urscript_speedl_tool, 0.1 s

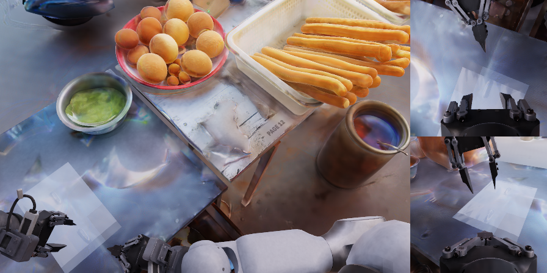R -236 806 146, -81 53 24, 28 0 96, 0. L -327 763 172, 21 96 19, -36 25 -90, 51. Camera 856, 0 86 50, 100 0 0

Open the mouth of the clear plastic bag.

speedl(in_tool([-0.006, -0.003, 0.000, 0.01, -0.01, 0.06]), a=5) # right
rq_move(255) # right
speedl(in_tool([-0.016, -0.019, 0.013, -0.43, -0.08, 0.49]), a=5) # left
rq_move(133) # left
